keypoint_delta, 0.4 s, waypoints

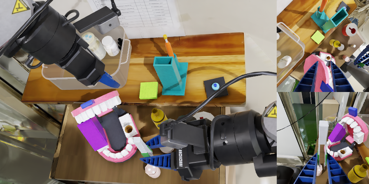R -167 639 195, -94 34 4, 4 -3 100, 19. L -230 573 341, 30 95 -4, 62 -22 -75, 30. Camera 717, -25 85 46, 96 28 0

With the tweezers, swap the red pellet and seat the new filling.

R488505490499498505499498496 L500500500503499497497501504
